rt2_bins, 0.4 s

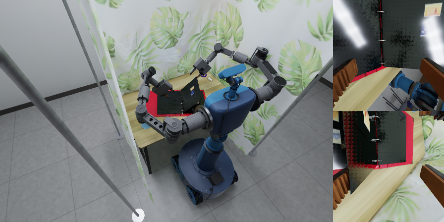R 510 -90 205, 0 72 -69, 32 66 68, 68. L 431 178 166, -21 -65 -74, -29 -68 68, 68. Camera -444 649 1166, 57 -28 -78, -44 -90 0

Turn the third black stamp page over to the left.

0 135 151 141 127 123 114 0 121 109 147 128 130 126 0
